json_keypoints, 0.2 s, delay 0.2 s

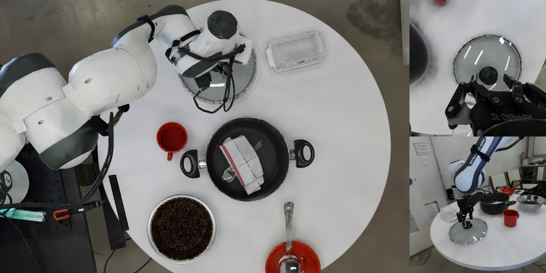R 657 229 62, -3 0 -100, -29 96 1, 72. Camera 547 -76 1386, 2 7 -100, 98 -22 1
{"arm": {"points": [660.4, 229.4, 181.6, 670.6, 185.1, 61.4, 643.5, 273.0, 61.9]}}

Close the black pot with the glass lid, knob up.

{"arm": {"points": [666.2, 230.4, 173.3, 679.0, 186.8, 53.2, 652.0, 274.4, 53.5]}}
